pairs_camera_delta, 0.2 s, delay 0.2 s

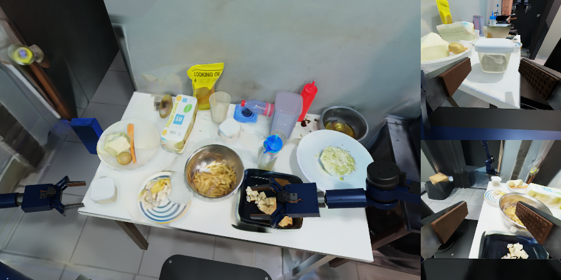R 119 180 774, -91 13 39, 9 -86 50, 74. L -442 189 941, 96 -4 28, 19 81 -55, 73. Camera 931, 0 -57 -82

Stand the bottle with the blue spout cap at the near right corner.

R: position x=+32 y=-35 z=+36 rotation rx=-1.5 ry=+4.3 rz=+5.8 grip=+1 | L: position x=+0 y=+0 z=+0 grip=+2
